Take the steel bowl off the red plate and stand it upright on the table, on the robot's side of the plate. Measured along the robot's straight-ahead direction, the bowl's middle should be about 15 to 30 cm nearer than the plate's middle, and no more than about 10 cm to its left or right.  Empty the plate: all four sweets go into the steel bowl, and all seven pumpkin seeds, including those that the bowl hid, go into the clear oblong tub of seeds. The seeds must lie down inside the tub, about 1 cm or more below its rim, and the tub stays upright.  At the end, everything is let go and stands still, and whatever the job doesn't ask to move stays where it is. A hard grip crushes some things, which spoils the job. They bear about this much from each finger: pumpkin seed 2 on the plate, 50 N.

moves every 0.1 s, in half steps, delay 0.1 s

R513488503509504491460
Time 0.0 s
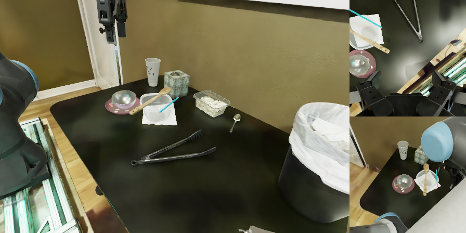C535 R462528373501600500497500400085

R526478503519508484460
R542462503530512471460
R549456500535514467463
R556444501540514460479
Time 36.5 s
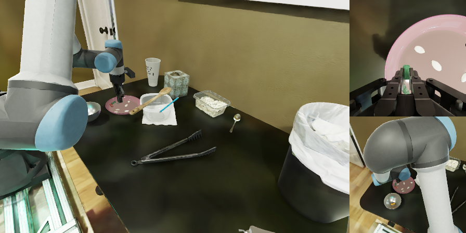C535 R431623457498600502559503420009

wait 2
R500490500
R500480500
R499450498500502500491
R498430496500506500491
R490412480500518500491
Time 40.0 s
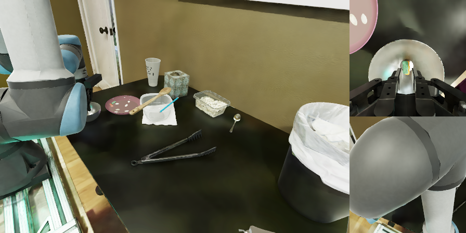C535 R406610414500600499486499401019

R553460583490564503500
R572482612487590506500
R576492616485598510500
R570510608489582510500
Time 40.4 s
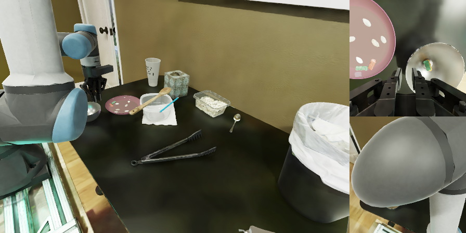C535 R419605434493599492436490424019

R559518591492558506500
R536526554497526504500
R520528530498512501500
R505518506
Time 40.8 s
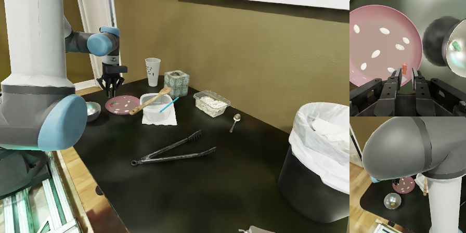C535 R425610443490599491424486437019

R503508505
hold
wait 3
R498510501
R497524499500498500500
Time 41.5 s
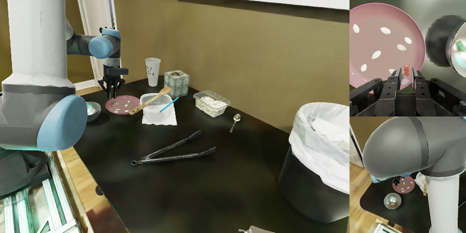C535 R425611444490599491423487437019

R495550498
R494568496500496500500
R496560496
R497540495
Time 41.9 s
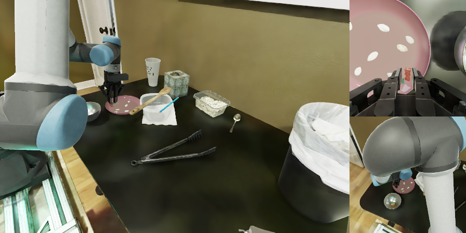C535 R425620444490599492424487436019

R498518496
R498510496
R498504496498498501481
R499502498498496501481
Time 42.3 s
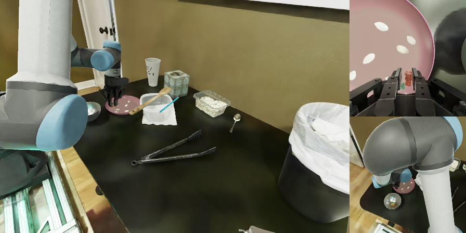C535 R425622443490599491425486435013

R499502498498496501482
R499500498500498500492
R499500498500500500491
R500500500500500500491
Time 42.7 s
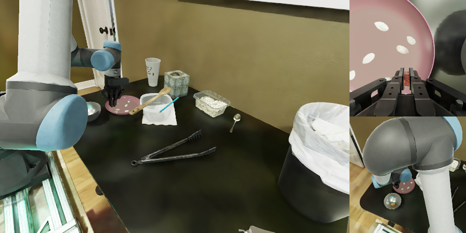C535 R425623443490599491425486435009

hold
hold
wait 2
R500488500
R500474500
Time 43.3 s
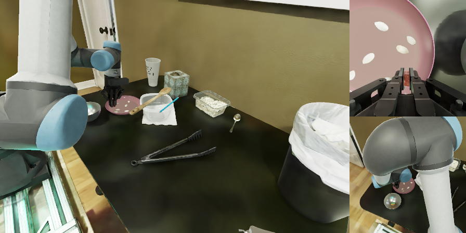C535 R425622443490599491426486435009

R498440496502498499491
R496414493504496498491
R482404473506490495491
R469414453507488492491
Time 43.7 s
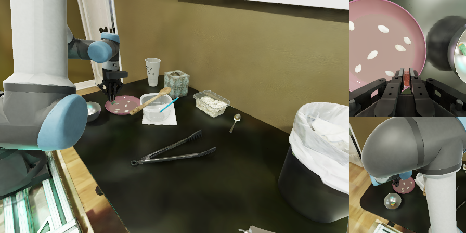C535 R423608440492599492428489432009

R445446418509482491491
R432470396511480490491
R425502386511480490491
R430514392512484492491
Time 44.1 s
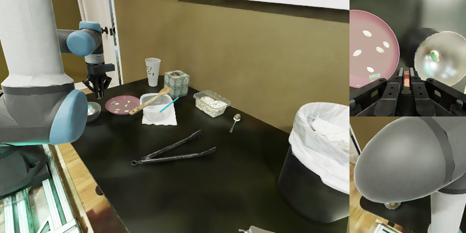C535 R411604422498600498436497423009

R450542422506490495491
R467562447504494498491
R486562480
R493548490
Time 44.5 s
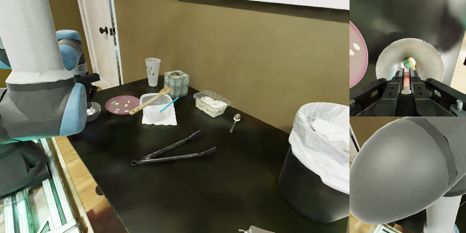C535 R405613413500600500439500421009

R497522499500500500525
R499510498500498500525
R499500498500498500525
R501500497500498500515
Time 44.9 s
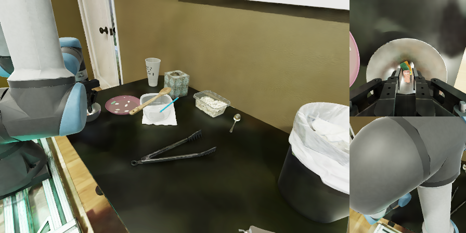C535 R405615413500600500439500421032

hold
hold
hold
hold
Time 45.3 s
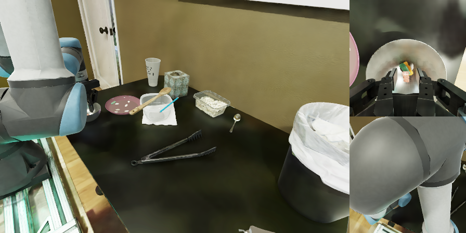C535 R405615413500600500439500420033

R500488500
R500478500
R504460512499500498500
R505448522497498495500
R515450557491494487500
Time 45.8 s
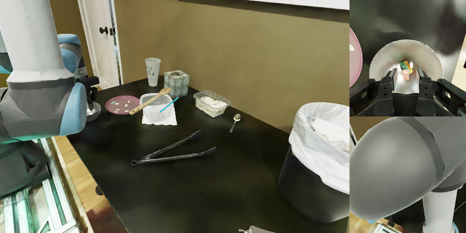C535 R406609415502600498440500420033

R525462581485490479500
R537482614477486467500
R542492624473482460500
R543500630474482457500
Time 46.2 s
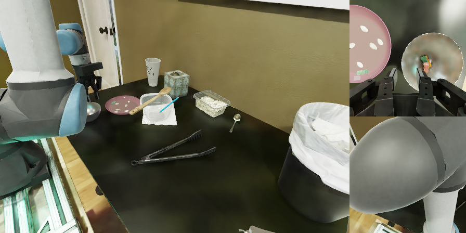C535 R413605434523596485447500415033

R541502627477482458500
R532514605485488470500
R525526586490492480500
R514532546496496493500
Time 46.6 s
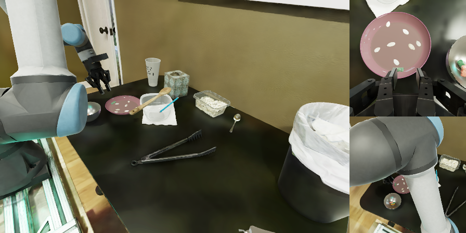C535 R418608452541589479454501411033

R508530525
R504518503
R502510504
R503502501
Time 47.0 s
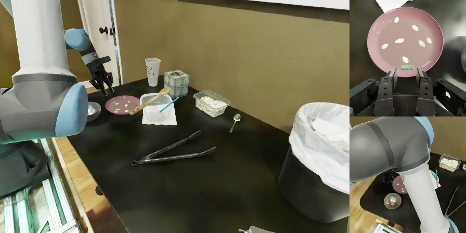C535 R419610454542588479454500411033

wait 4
R509510496
R518520491498496501500
R529544486498494501500
R534562483500492500500
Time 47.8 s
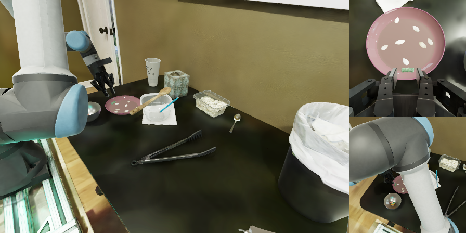C535 R422615453542589480457500410033

R525558487
R512540492
R501518497
R501508497
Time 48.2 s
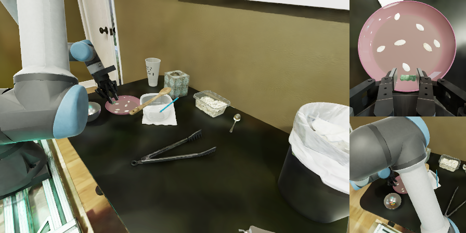C535 R424622452542588481458501409033

R499502498498498501467
R499502498498498501467
R499502498500498500467
R500500500499500498476
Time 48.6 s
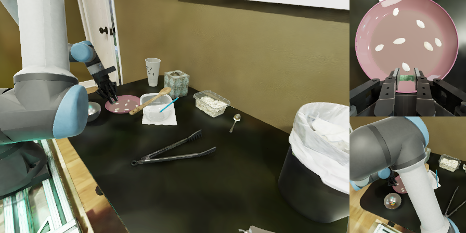C535 R425622452543588481459500409024

R500500500499500498476
R499500498500500500476
hold
hold
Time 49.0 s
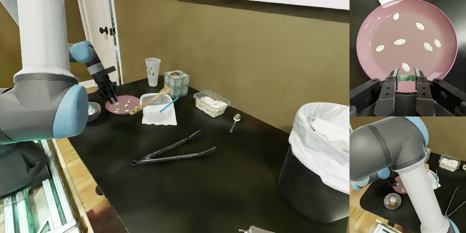C535 R425622452543588481459501409024

hold
hold
hold
hold
R500490500
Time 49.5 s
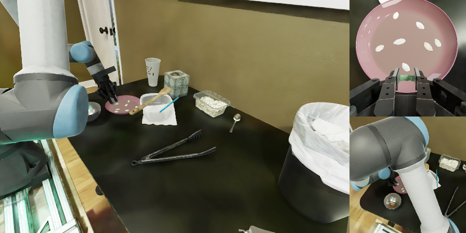C535 R425622452543588481459501409024

R500478500
R497450499499498503490
R496426497501496506490
R486412480505490515490
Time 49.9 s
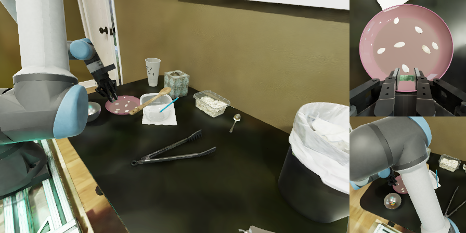C535 R424615451542589481460500409024

R479412463509484522490
R463438431512478532490
R453460412514474536490
R441486387513472543490
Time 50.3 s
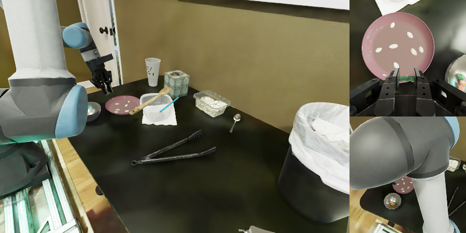C535 R419604440527596491471499404024

R435490380512470546490
R440506385509474540490
R446514397507478532490
R462540429504488516490
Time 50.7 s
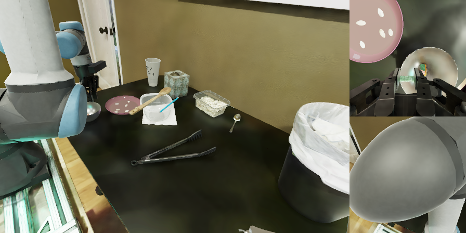C535 R408605418502600500488500401024

R473554451502494508490
R487552479
R493538490
R498518501500498500514
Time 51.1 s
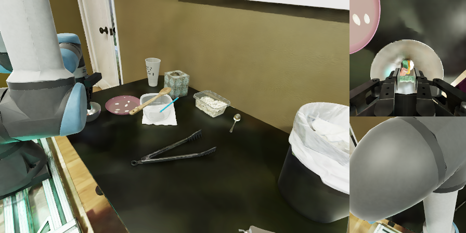C535 R406614413500600500489500401024

R497508499500496500508
R498498501500498500508
R498498501
hold
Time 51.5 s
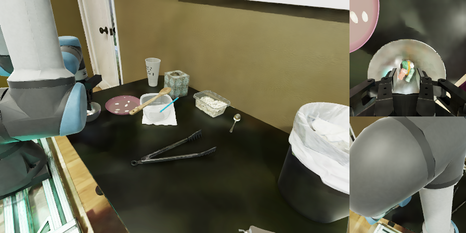C535 R405614413500600500490500400032

hold
hold
hold
R500486500
R501474502
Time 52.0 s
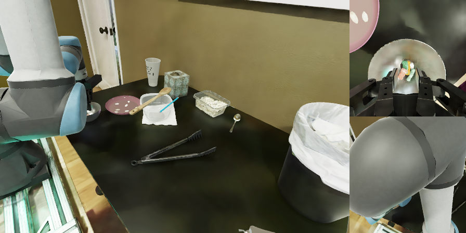C535 R405614413500600500490500400032

R512456523500496500485
R524448544500492500485
R549460585500480500486
R566478610500472500500
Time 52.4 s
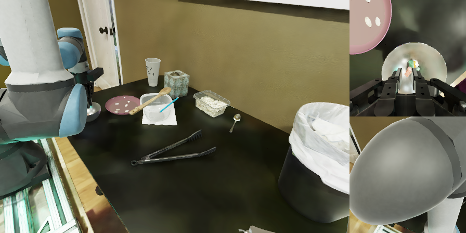C535 R409606420500600500495500400017

R579496630500464500500
R582500631500464500500
R573514613500472500500
R562524596500480500500
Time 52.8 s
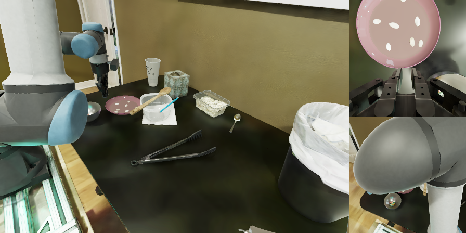C535 R423605443500600501517501401017

R537534555498492501500
R520534530
R504524504
R503512501
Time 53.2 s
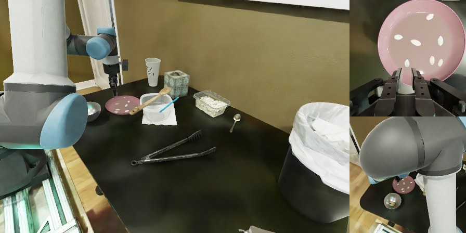C535 R428610451500600500521500402017

hold
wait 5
R500510500
R500518500
R500540500500498500500
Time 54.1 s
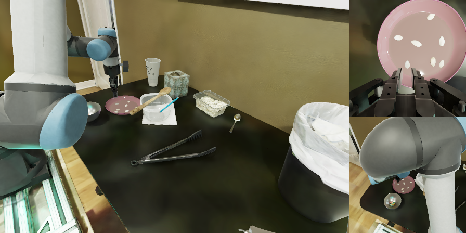C535 R428613451500600500521500402017

R499556498500496500500
R501558497
R501548497
R499528498
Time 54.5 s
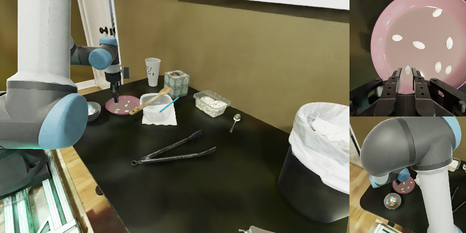C535 R428622451500600500522500402017

R499518498
R499506498
hold
hold
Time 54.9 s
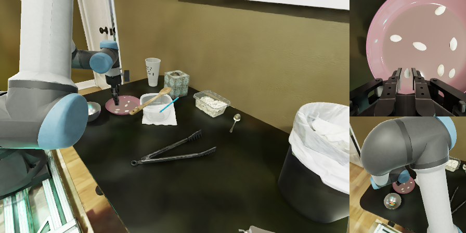C535 R428623451500600500522500402017

hold
R500500500500498500483
R500500500500496500483
R500500500500498500483
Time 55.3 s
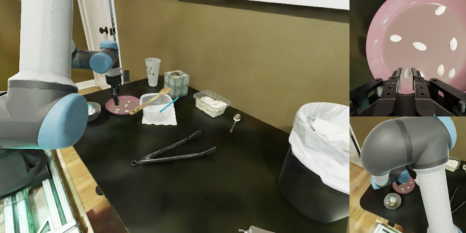C535 R428623451500600500523500403011

R499500498500500500490
R500500500500500500490
R500500500500498500490
hold
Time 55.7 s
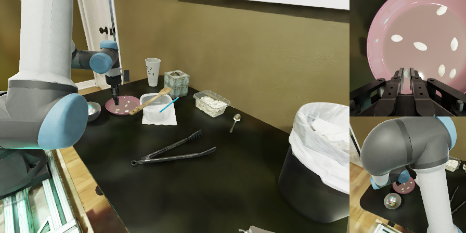C535 R428623451500600500523500403011

hold
R500488500
R500476500
R500442500
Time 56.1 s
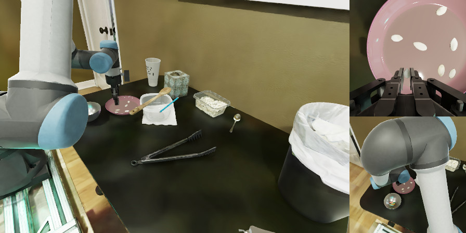C535 R428621450500600500524500403011

R501416502
R518388504502506499490
R537378506502514499490
R574390510502522499490
